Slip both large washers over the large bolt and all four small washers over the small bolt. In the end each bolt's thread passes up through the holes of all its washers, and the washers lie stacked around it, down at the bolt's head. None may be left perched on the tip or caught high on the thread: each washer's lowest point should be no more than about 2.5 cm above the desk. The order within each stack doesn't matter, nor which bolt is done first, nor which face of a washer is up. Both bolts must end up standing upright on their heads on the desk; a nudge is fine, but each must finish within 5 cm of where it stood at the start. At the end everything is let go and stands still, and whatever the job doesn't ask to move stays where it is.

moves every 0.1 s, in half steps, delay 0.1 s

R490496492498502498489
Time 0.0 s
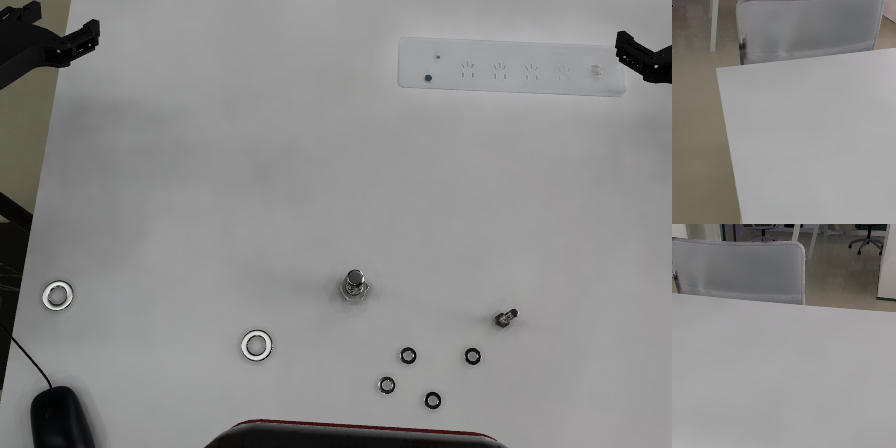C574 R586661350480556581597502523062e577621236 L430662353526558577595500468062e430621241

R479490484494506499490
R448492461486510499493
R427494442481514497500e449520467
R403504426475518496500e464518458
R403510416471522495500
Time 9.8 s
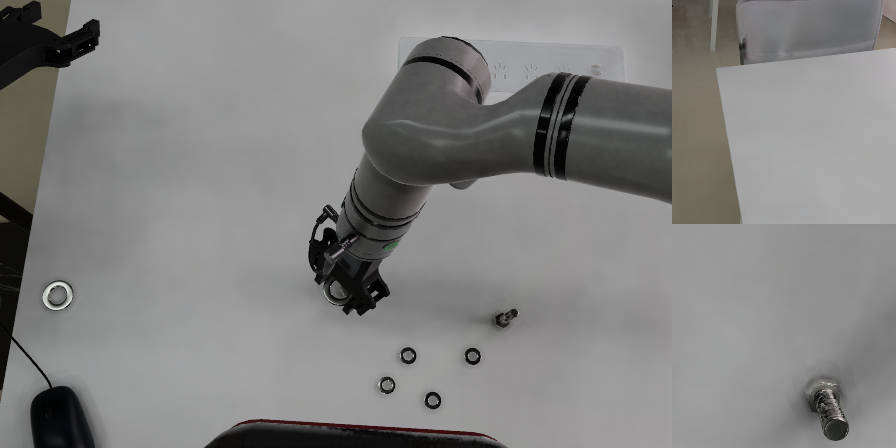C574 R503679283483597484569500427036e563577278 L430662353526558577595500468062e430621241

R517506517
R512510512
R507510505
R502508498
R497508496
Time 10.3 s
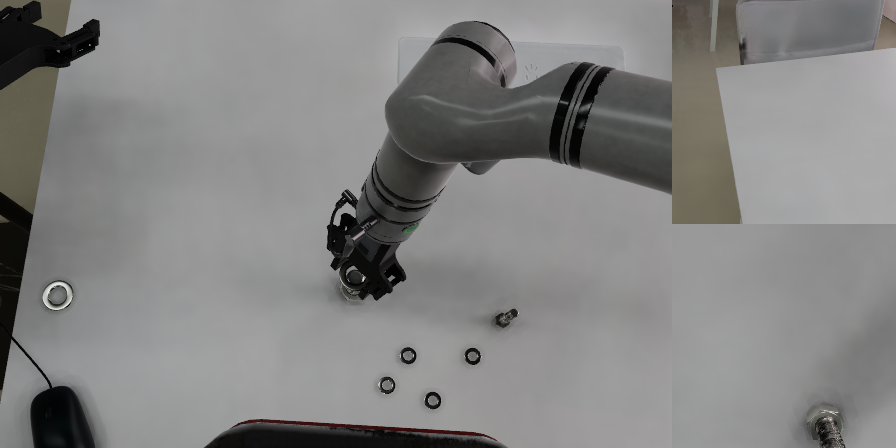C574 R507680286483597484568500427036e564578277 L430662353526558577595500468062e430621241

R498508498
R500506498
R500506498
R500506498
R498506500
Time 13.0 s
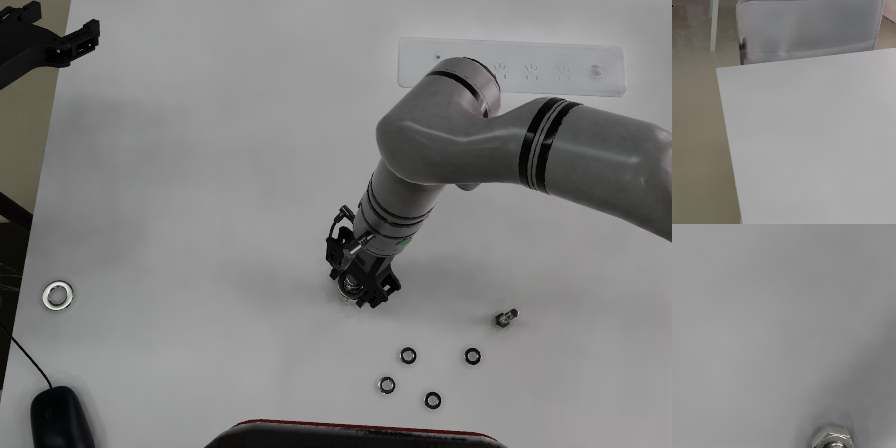C574 R506691286483597484569500427036e561586275 L430662353526558577595500468062e430621241

R500516498
R500516500
R502510500
hold
hold
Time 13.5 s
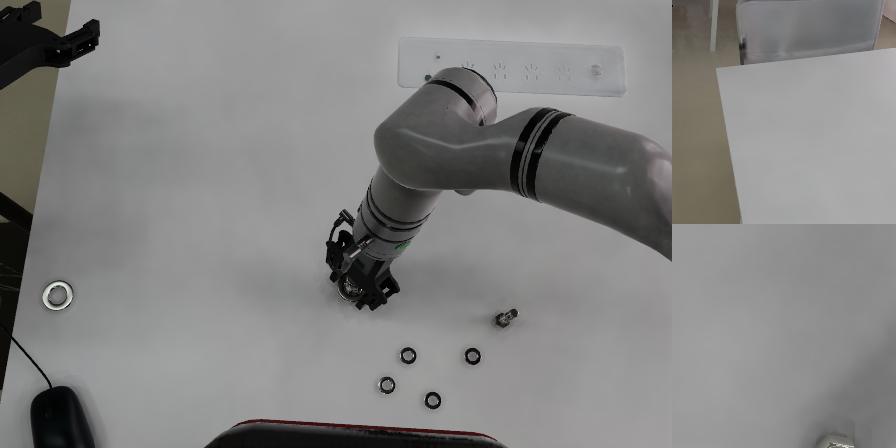C574 R506694286483597483569500427036e560588274 L430662353526558577595500468062e430621241

hold
R500500500500500500514
R500500500500500500509
R500486500500500500505
R500474500
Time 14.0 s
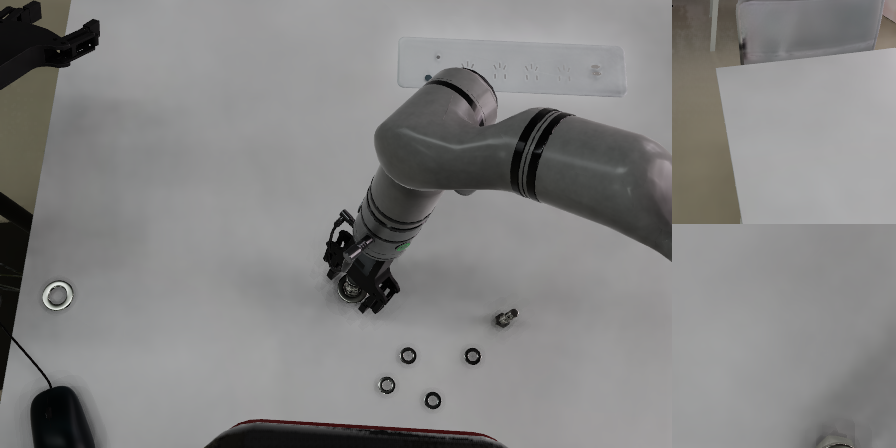C574 R506694286482597483569500427045e560587275 L430662353526558577595500468062e430621241

R502448502
R500428502
R500434476
R503450447
R506484409
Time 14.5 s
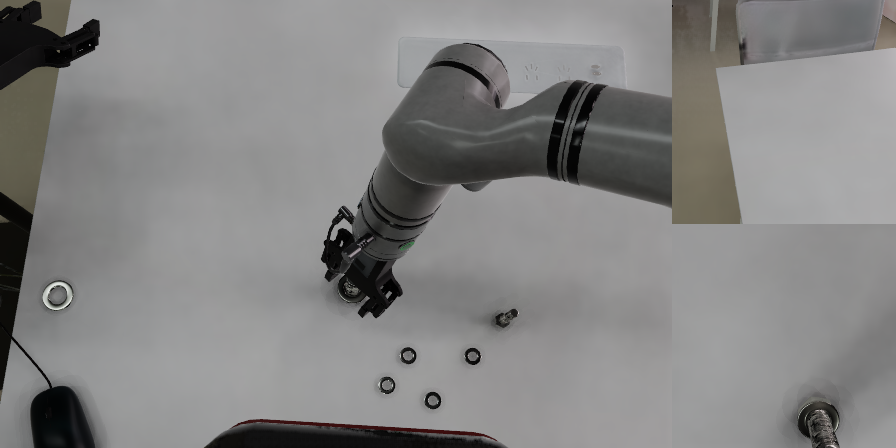C574 R506681281482597483568499427045e565580277 L430662353526558577595500468062e430621241

R509508395
R513532392e528538485
R514548410e524562477
R517558436
R518556462
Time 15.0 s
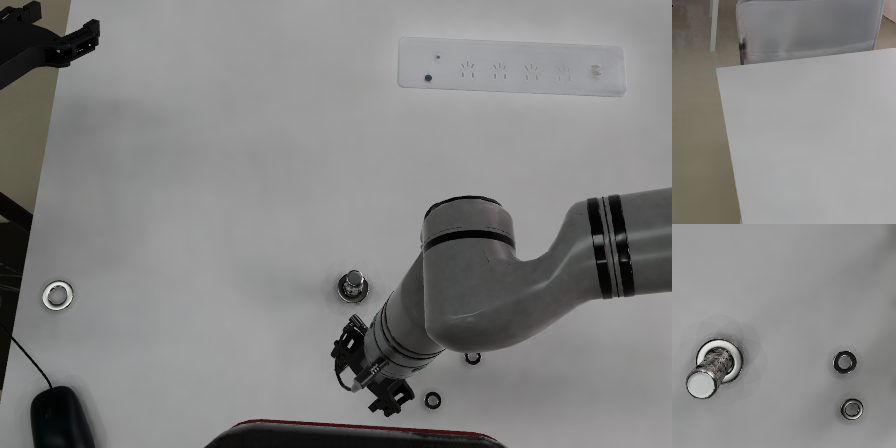C574 R510688255483597483569500428045e572585274 L430662353526558577595500468062e430621241

R513540492
R510526500e520540476
R503510504e517530481
R503504495
hold
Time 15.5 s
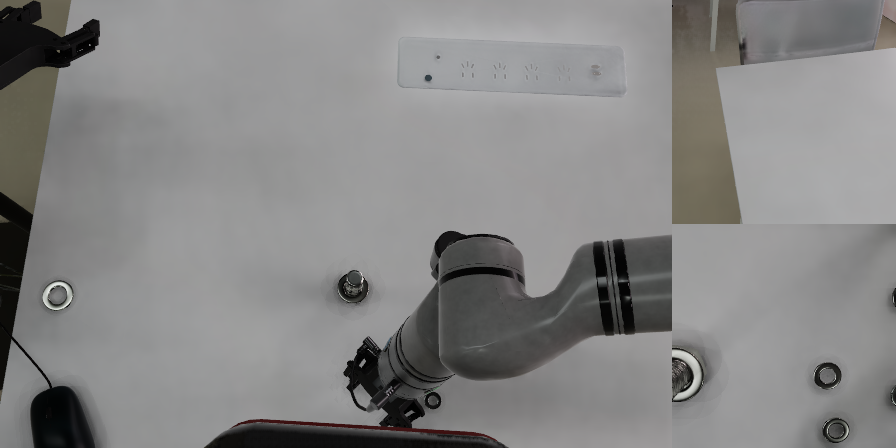C574 R512695255483597483569500427045e576592270 L430662353526558577595500468062e430621241

hold
hold
R505500507498500500484
R515502514498500500484
R522512520500504500489
R520518521e523520482
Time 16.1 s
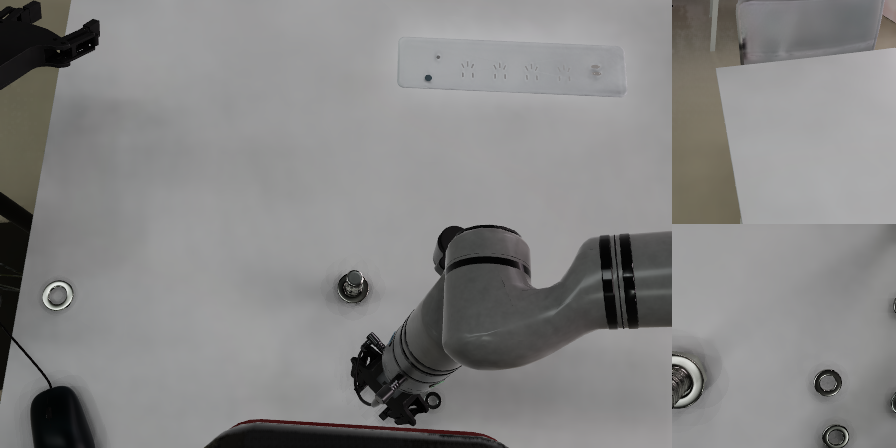C574 R514695257482597483569500427030e577593269 L430662353526558577595500468062e430621241

R515520514e515526479
R509522504
R502516498
R500510500
R498504500
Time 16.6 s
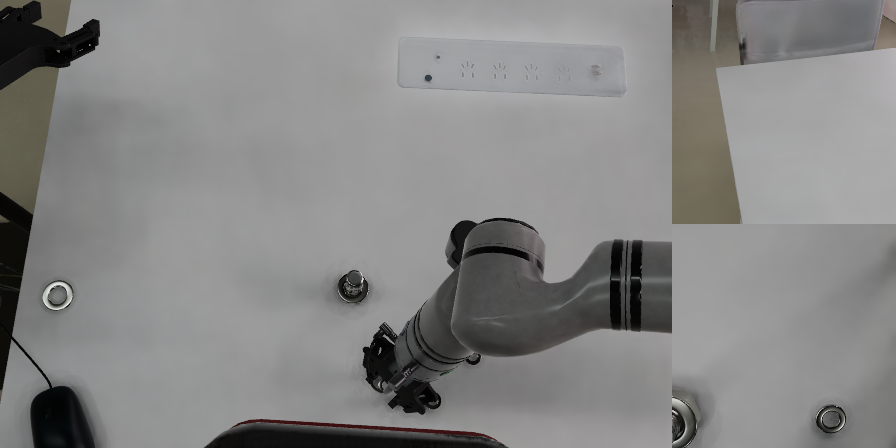C574 R516699258482597483568500427029e579596266 L430662353526558577595500468062e430621241

Re503510493
Re503508493
hold
hold
hold
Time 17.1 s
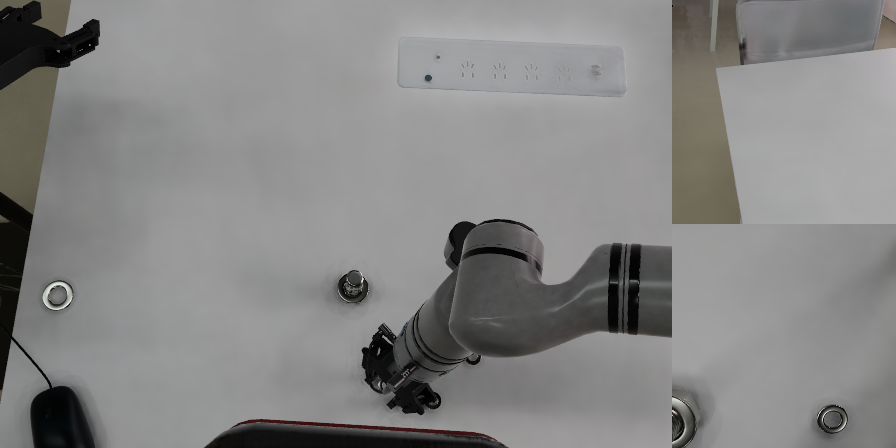C574 R516700258482597483568500427029e579598266 L430662353526558577595500468062e430621241

hold
R502500500
R502502502
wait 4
R500502500500500500495
R500504500500500500495
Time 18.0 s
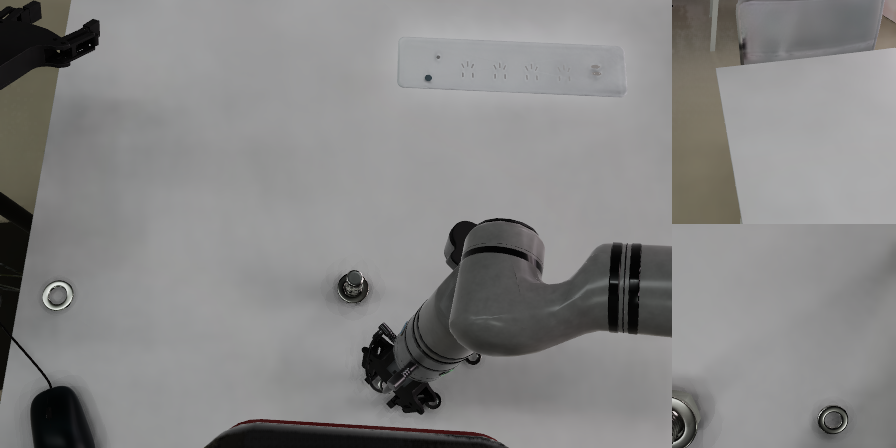C574 R516700259482597483568500427028e579598266 L430662353526558577595500468062e430621241

R500502500500500500492
R502502498500500500492
R502502498500500500492
R500502498500500500492
R500500498500500500492
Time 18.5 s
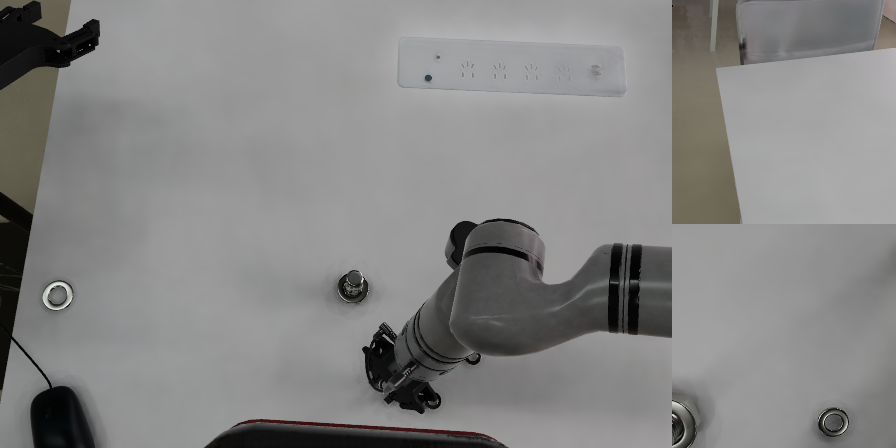C574 R516700259482597483568500427018e579598265 L430662353526558577595500468062e430621241

R500500498500500500495
R502490500500498500495
R502478500500498500506
R522458510
R542442521
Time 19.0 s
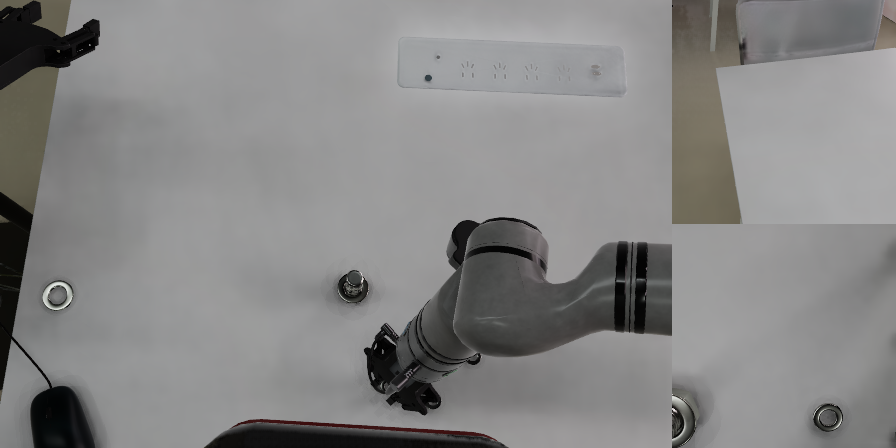C574 R517696258482597483569500427018e583595266 L430662353526558577595500468062e430621241

R573436535
R587434541e578448484
R591444542e573454477
R586454537
R569470532
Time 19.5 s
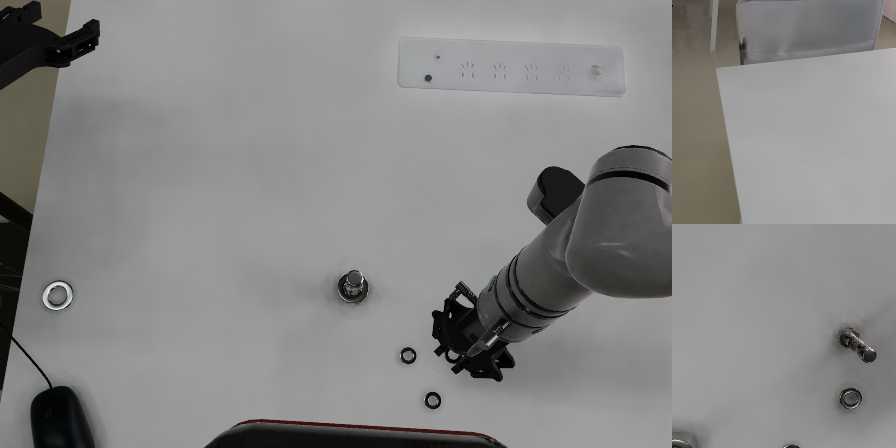C574 R535683267482597483569500428018e596585264 L430662353526558577595500468062e430621241

R556484530
R536498520
R521504515
R505502505
hold
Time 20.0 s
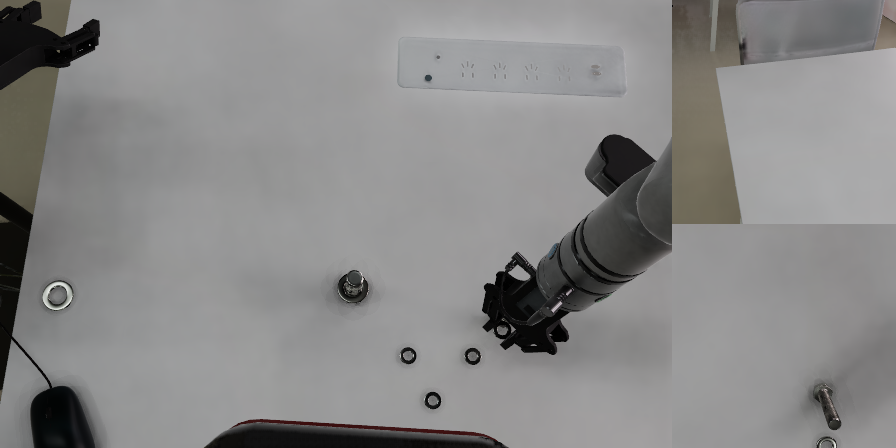C574 R545681272483597483569500427018e602580261 L430662353526558577595500468062e430621241

R498498500
hold
R496498503
R496498503
hold
hold
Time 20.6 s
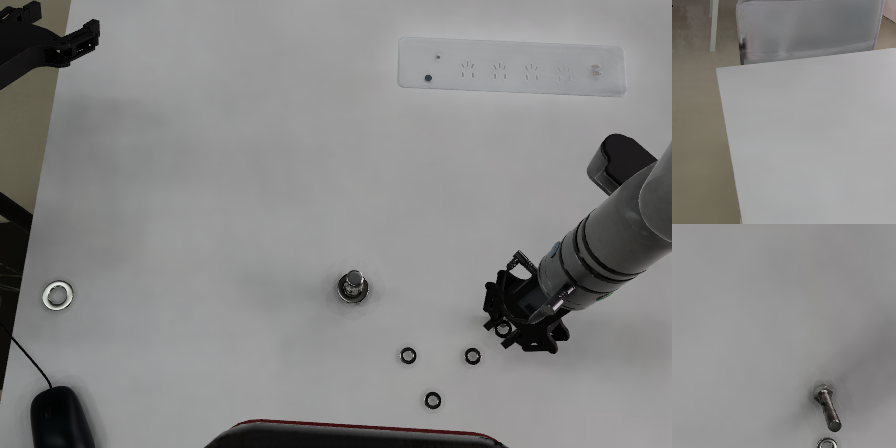C574 R545681272482597483568500427018e602580261 L430662353526558577595500468062e430621241

hold
R505500507
R513500514
R520502519
R524504518
R519508513
R514512508
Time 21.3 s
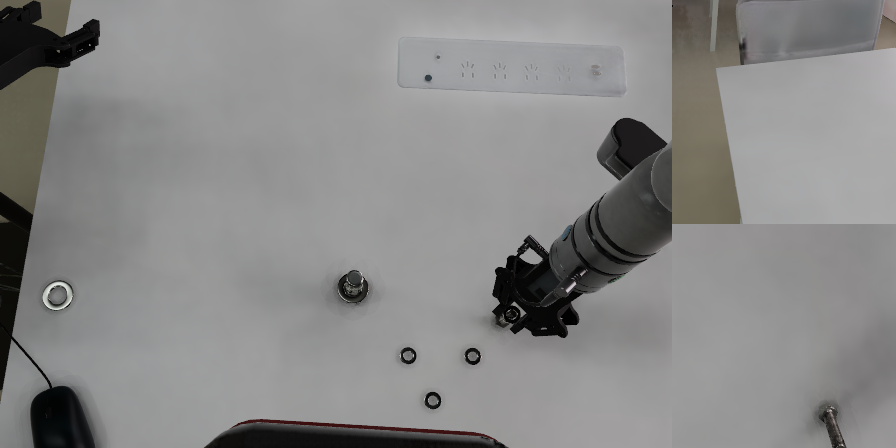C574 R548681277482597483569500427018e602580261 L430662353526558577595500468062e430621241

R507512503
R502510498
R499508496
R501508496
R501508496
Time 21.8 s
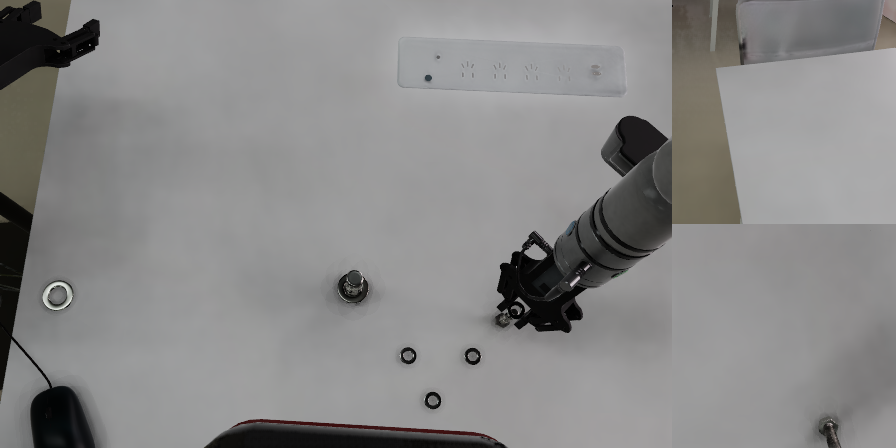C574 R550683278482597483568500427018e602581261 L430662353526558577595500468062e430621241

R502508498
R502506498
R502506498
R502504498
R501504496
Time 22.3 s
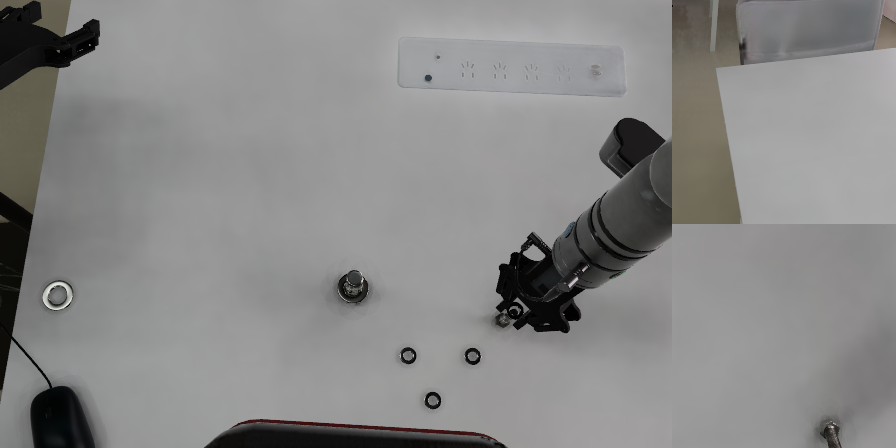C574 R550684278482597483568500427018e602582260 L430662353526558577595500468062e430621241

R501502496
R501502496
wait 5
R500504500
R500506500
R500506502
R500506502
R500506502
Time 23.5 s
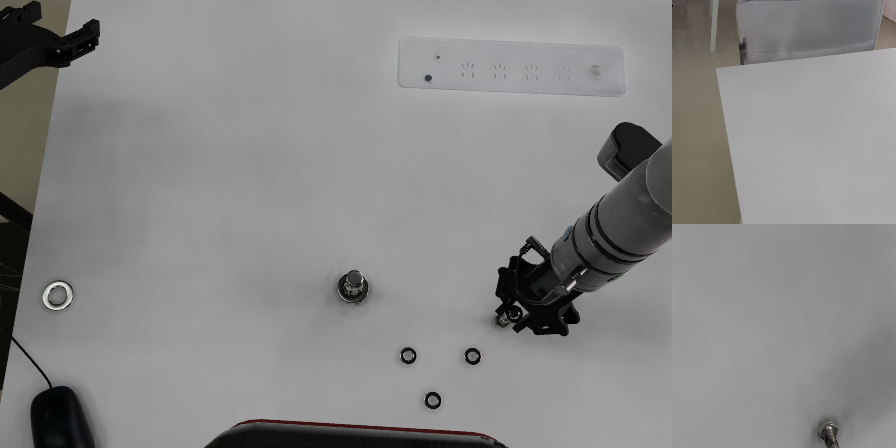C574 R550685277482597483568500427018e601583260 L430662353526558577595500468062e430621241

R500506502
R500508502
R500510502
R502512502
R500514502
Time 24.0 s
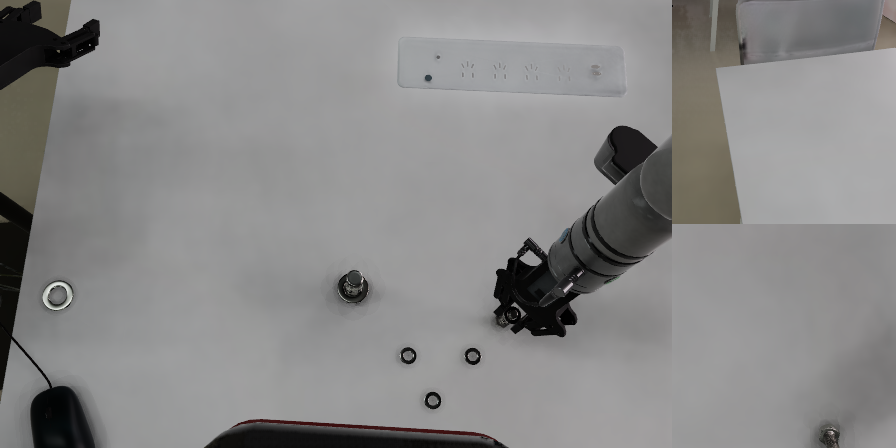C574 R550687277482597483568500427018e601584260 L430662353526558577595500468062e430621241

R500516500
R500516500
R500516502
R500516502
R500514502
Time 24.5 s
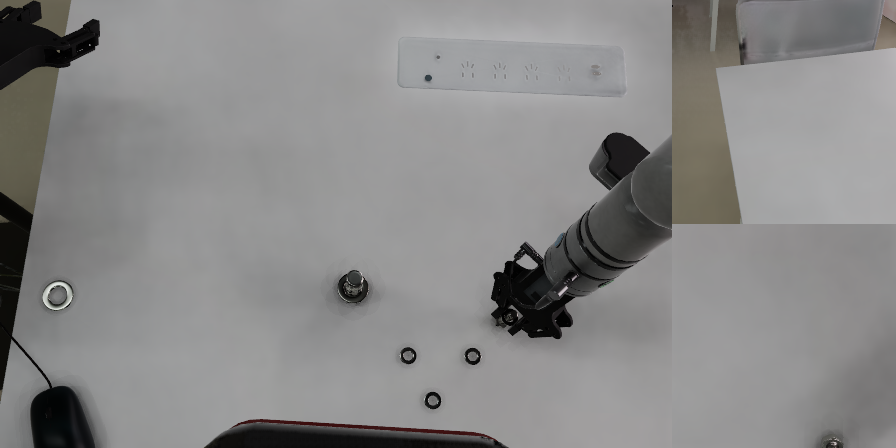C574 R550691277482597483568500427018e600586260 L430662353526558577595500468062e430621241

R500514502
R500516502
R500516500
R500516500
R500508502
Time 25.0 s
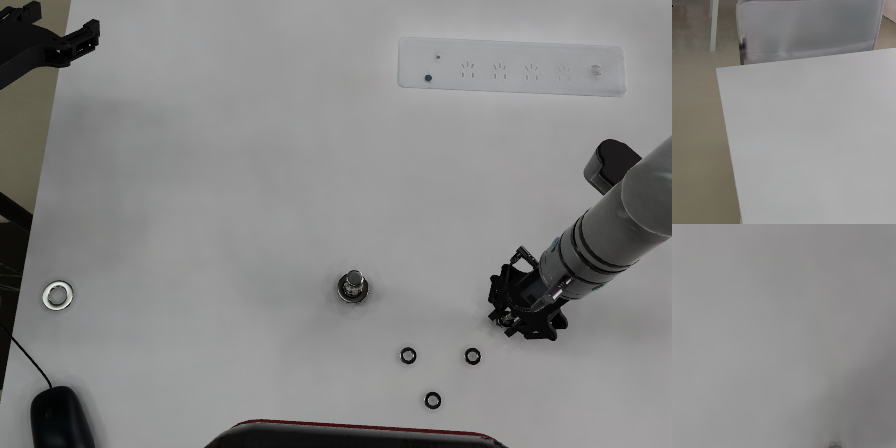C574 R550695277482597483568500427018e599588260 L430662353526558577595500468062e430621241

hold
hold
hold
R500500502500502500514
R500500502500502500511
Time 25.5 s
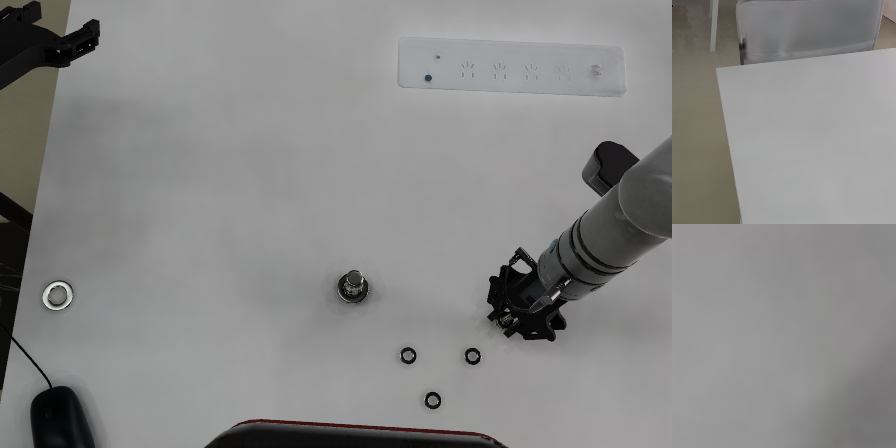C574 R550695277482597483568500427021e599588260 L430662353526558577595500468062e430621241

R500486502500500500507
R500474502
R500456502
R502444502
R489458486504494497500
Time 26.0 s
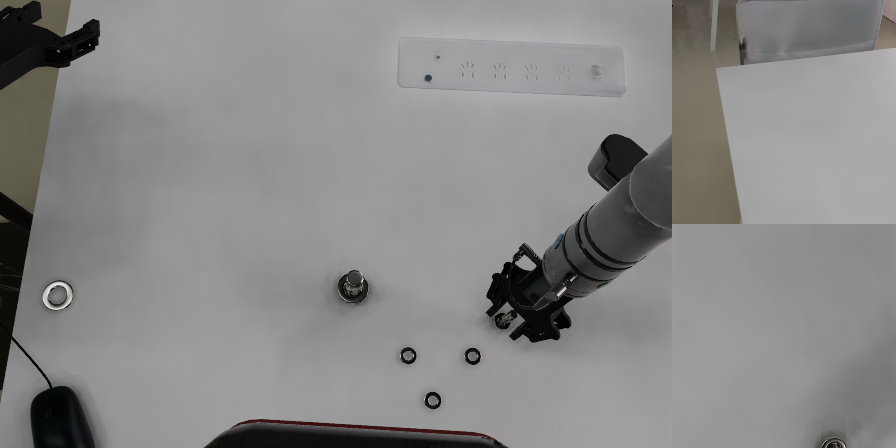C574 R549689277482597483568500427028e600586260 L430662353526558577595500468062e430621241

R478478467505486495500
R459506442509476492500
R449524434513470492500
R448536438509470494500
R460540458508476497500e460552501
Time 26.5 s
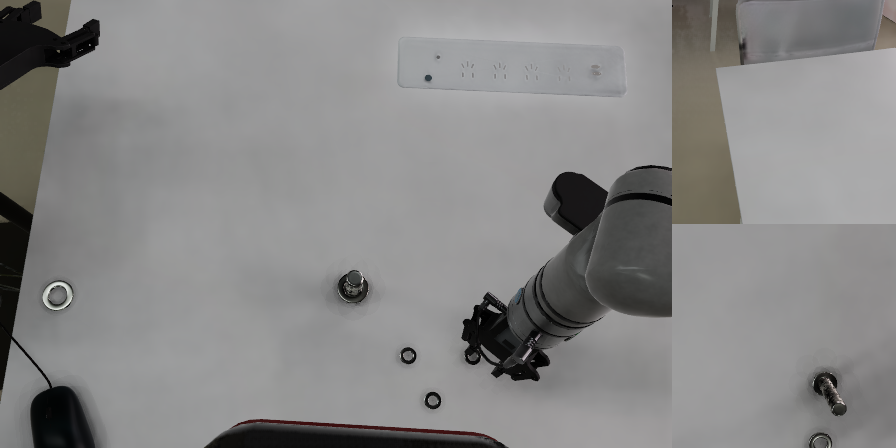C574 R542689265490599487579500438028e597586262 L430662353526558577595500468062e430621241

R478532482506484497500e475542494
R493524493502492498500
R503514504
R500504500
R500500498
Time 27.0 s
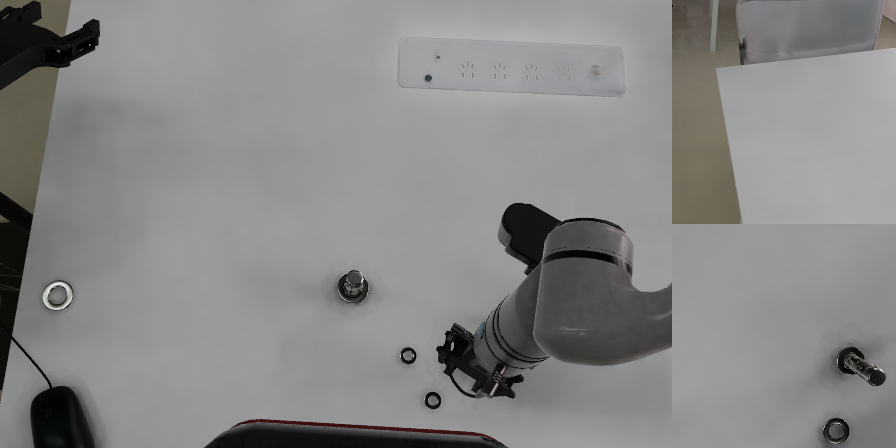C574 R538695262493599489584500447028e592592263 L430662353526558577595500468062e430621241

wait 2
R506502509
R511504518
R517510525
R517514527
R511518518
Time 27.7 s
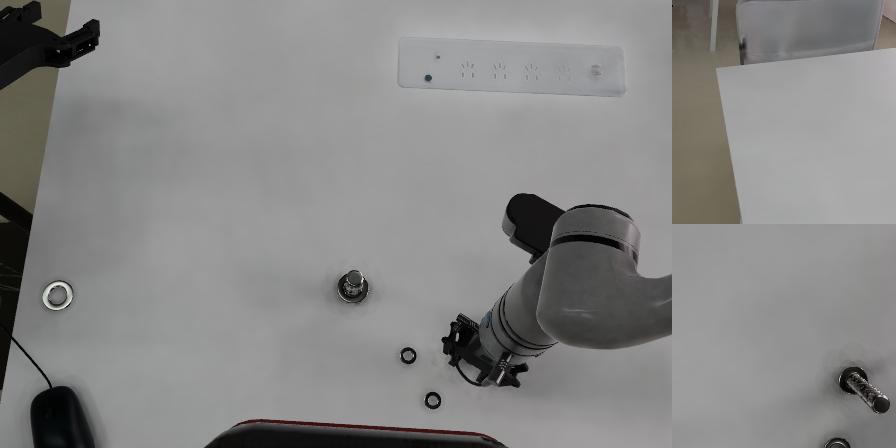C574 R541697266494599489585500447028e592592262 L430662353526558577595500468062e430621241

R506520509
R500516500
R500510498
R500506500e503510491
Re503508491
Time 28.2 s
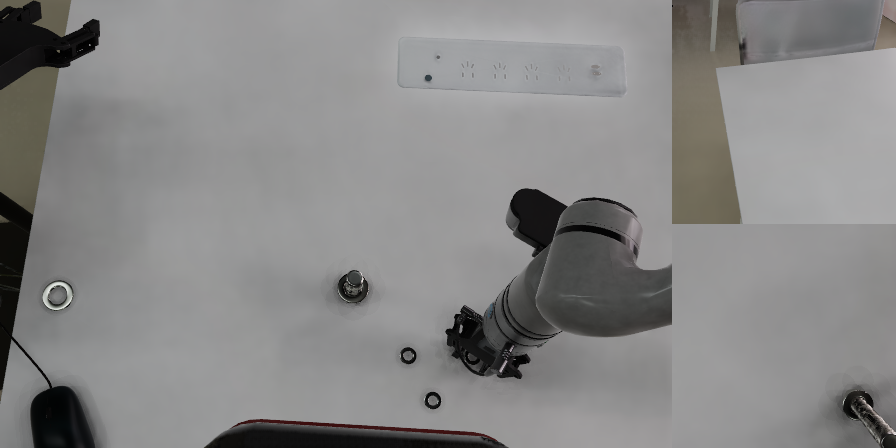C574 R541700267493599489585500447028e592593262 L430662353526558577595500468062e430621241

hold
hold
hold
R500502500500500500495
R500504500500500500495
R500504498500500500492
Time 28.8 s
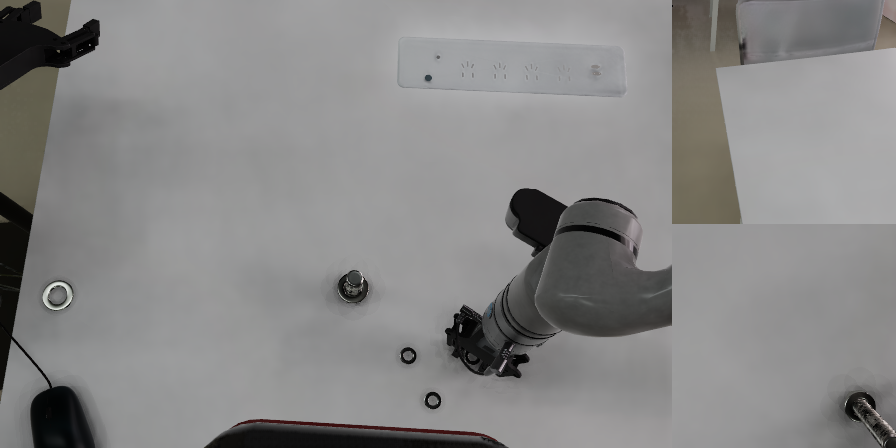C574 R541700267493599489585500447026e592594261 L430662353526558577595500468062e430621241

R502502498500500500492
R502502498500500500492
R500502500500500500492
R500502500500500500492
R500500500500500500495
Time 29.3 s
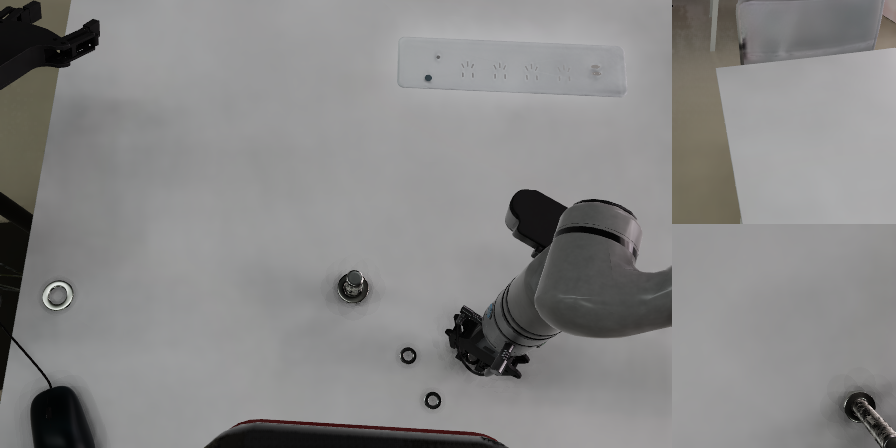C574 R541701267493599489585500447018e592594261 L430662353526558577595500468062e430621241

R500490500500500500495
R500480500500500500506
R505454503
R509434506
R519424515
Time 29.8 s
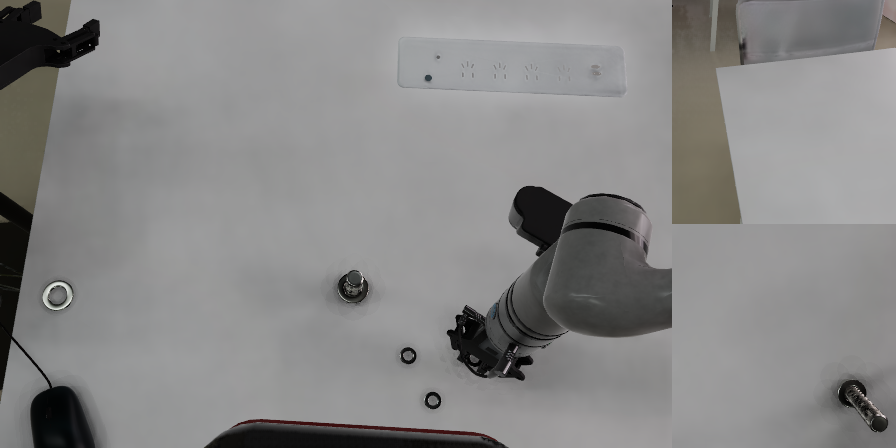C574 R541693267493599489585500447018e594590262 L430662353526558577595500468062e430621241

R524422518
R527440524
R527460526e521476494
R522484522e513494492
R515502516
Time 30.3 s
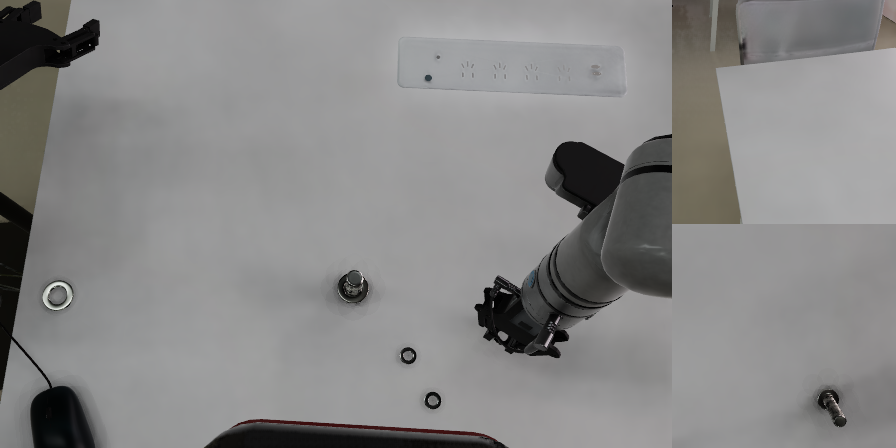C574 R546680272493599490585501447018e599582263 L430662353526558577595500468062e430621241

R507504507
hold
hold
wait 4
R505502507
R508502513
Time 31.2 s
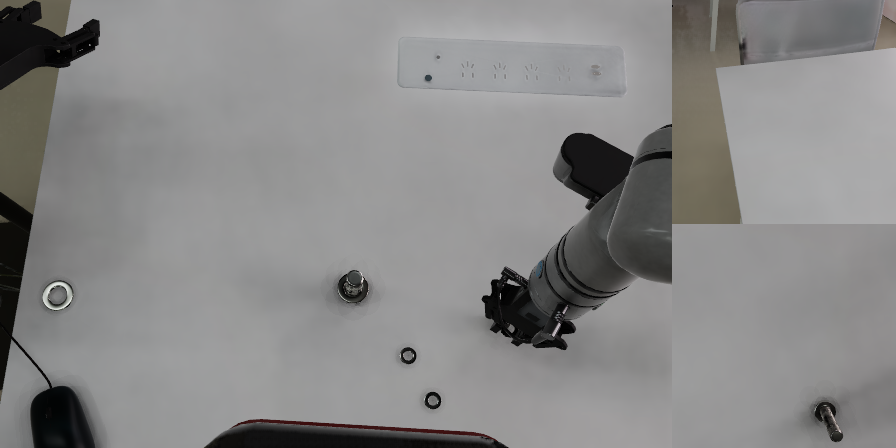C574 R548681273493599489585500447018e600582262 L430662353526558577595500468062e430621241

R511504518
R514504520
R511508516
R506510511
R503510504
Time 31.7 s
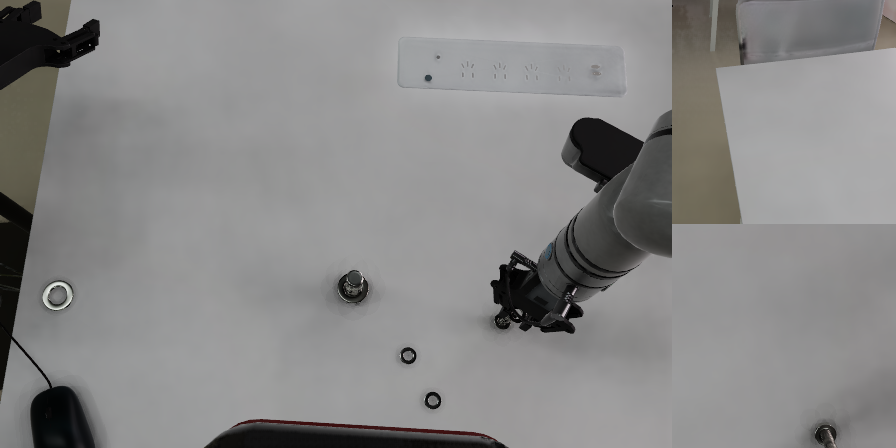C574 R550682277493599490585500447018e600582262 L430662353526558577595500468062e430621241

R500508498
R500506498
R500506500
R502506500
R502506500
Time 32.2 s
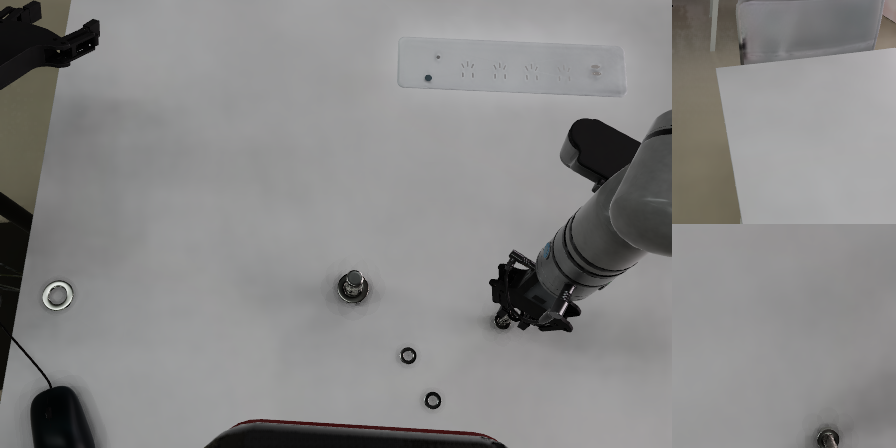C574 R550684277493599489585500447018e599583262 L430662353526558577595500468062e430621241

R502506500
R500506500
R500504498
hold
hold
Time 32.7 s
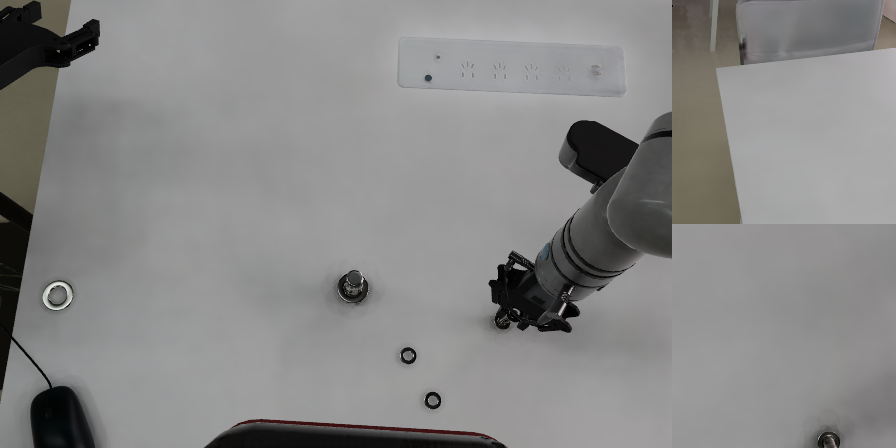C574 R550685277493599489585500447018e599584262 L430662353526558577595500468062e430621241

hold
R502504500
R500506500
R500506500
R500506500
R502506500
R502506500
R502508500
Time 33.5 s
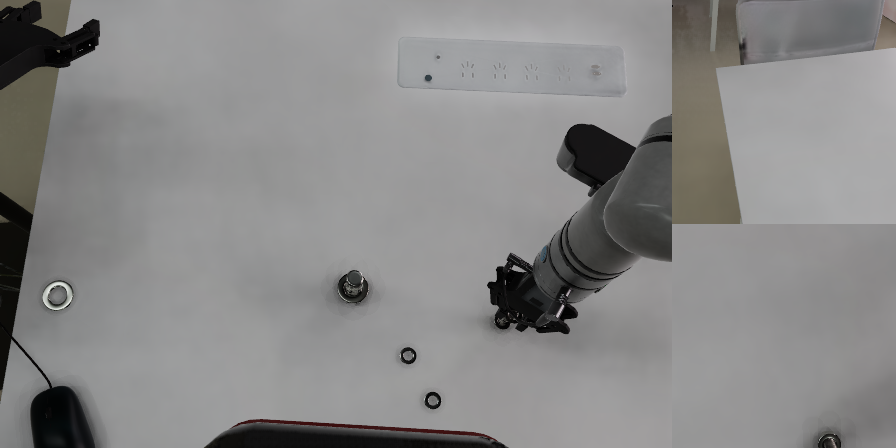C574 R550686277493599489585500447018e599585262 L430662353526558577595500468062e430621241

R500510500
R500514500
R500516500
R502516500
R500516500
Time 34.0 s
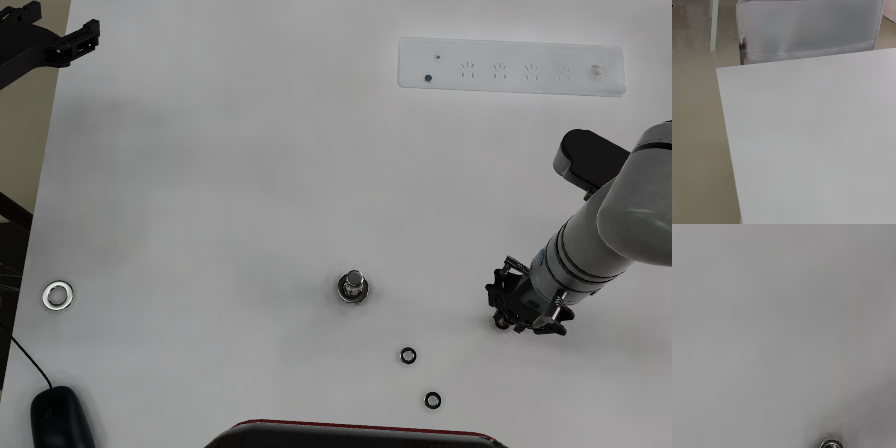C574 R550689277493599489585500447018e598586261 L430662353526558577595500468062e430621241

R500516500
R500514500
R500514500
R500516500
R500516500
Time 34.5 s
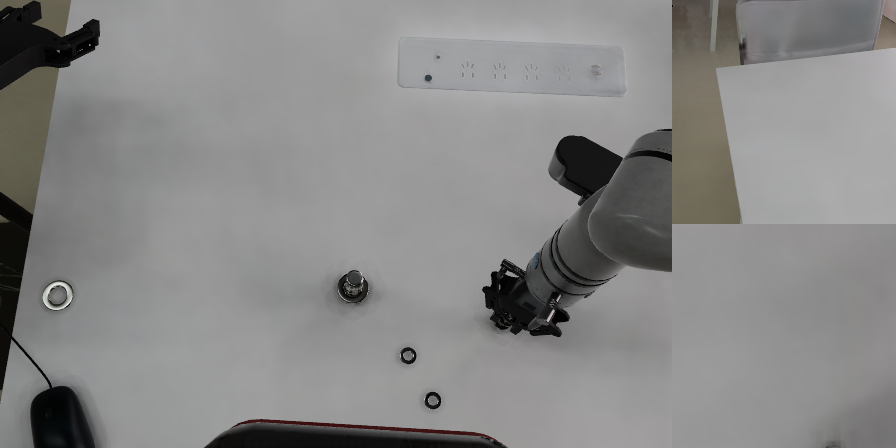C574 R550693277493599489585500447018e597589261 L430662353526558577595500468062e430621241

R500516500
R500516500
R502510500
hold
hold
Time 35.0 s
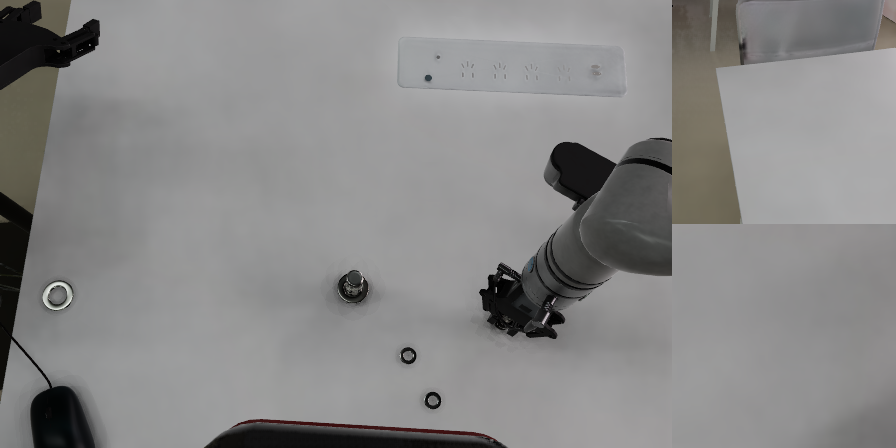C574 R550696277493599489585500447018e596590261 L430662353526558577595500468062e430621241

hold
hold
R500500500500500500514
R500500500500500500511
R500488500500500500507
R500474500
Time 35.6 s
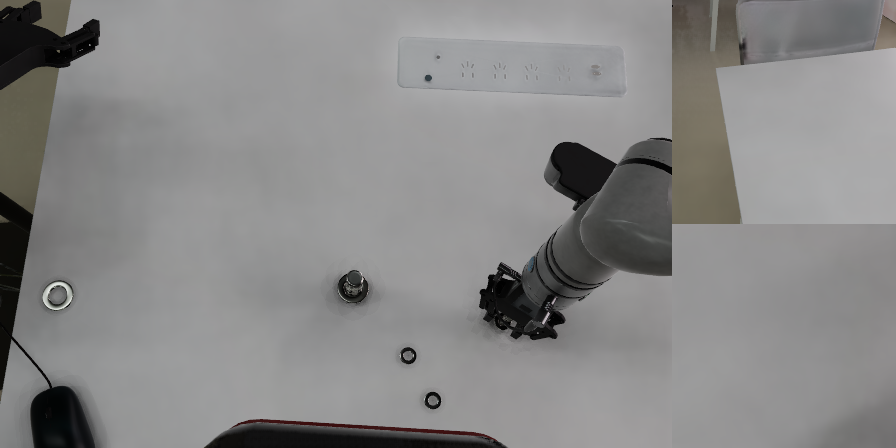C574 R550696277493599489585500447028e596590261 L430662353526558577595500468062e430621241

R500450502
R500432502
R476444490
R455462476
R419490456
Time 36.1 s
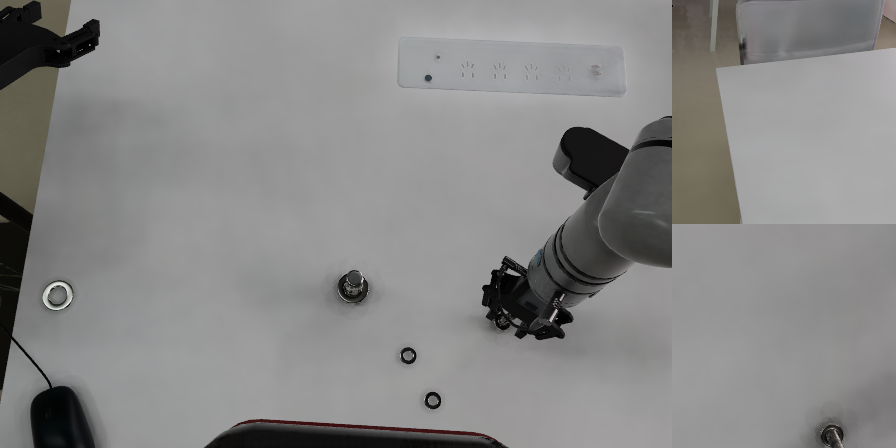C574 R547684275493599489584500446028e597585263 L430662353526558577595500468062e430621241

R401512447
R396528444e425562512
R404536450e423564502
R424540461
R440538472
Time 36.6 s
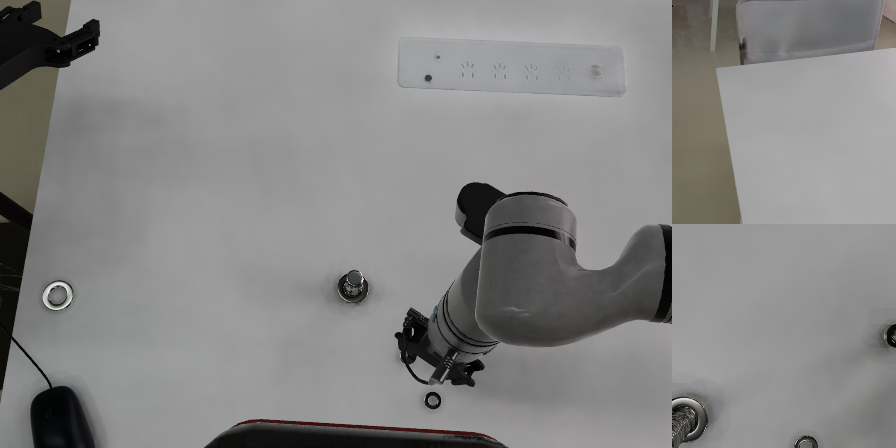C574 R525689263493599489584500446028e583595266 L430662353526558577595500468062e430621241

R468528492
R484520501
R499510506
R498502500
hold
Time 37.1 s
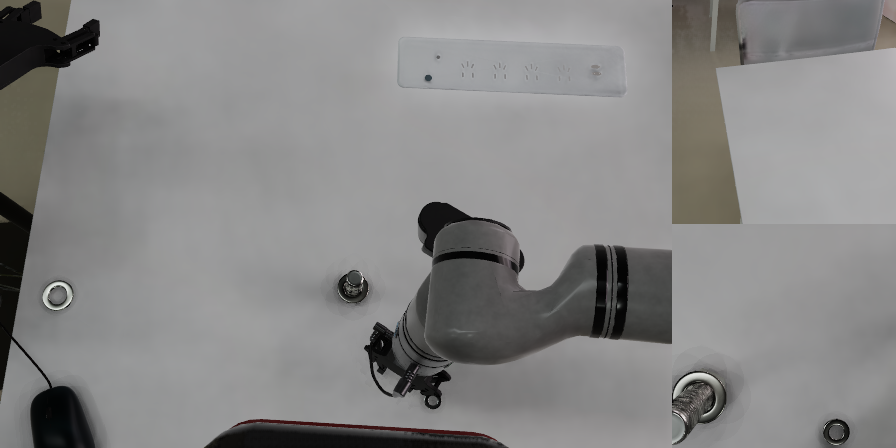C574 R520695262493599489585500447028e576599265 L430662353526558577595500468062e430621241

hold
R505502507
R511504516
R517510525
R517516527
R511518518
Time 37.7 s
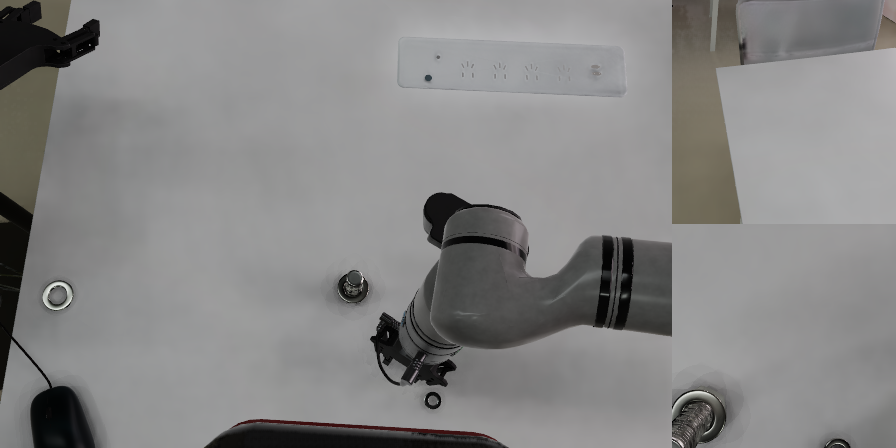C574 R522697266493599489585500447028e577599265 L430662353526558577595500468062e430621241

R505520507
R500514500
R500510498
R498504500
hold
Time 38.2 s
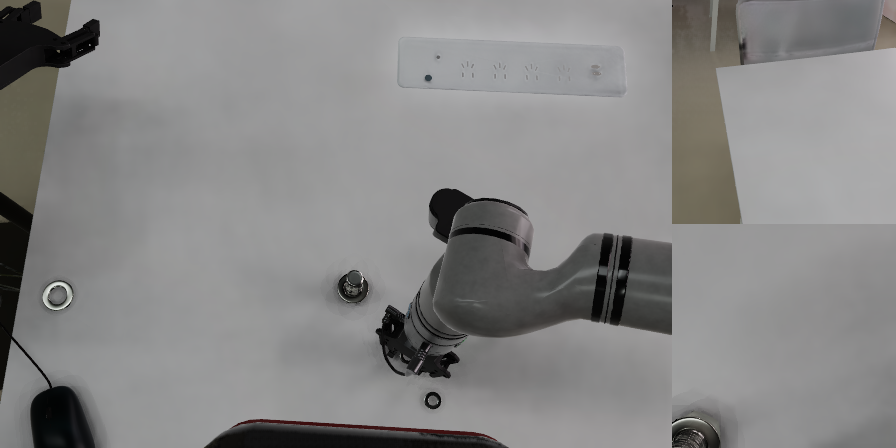C574 R523700267493599489585500447028e577600264 L430662353526558577595500468062e430621241

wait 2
R500502500500500500495
R500504500500500500495
R500504500500500500492
R500502500500500500492
R500502500500500500492
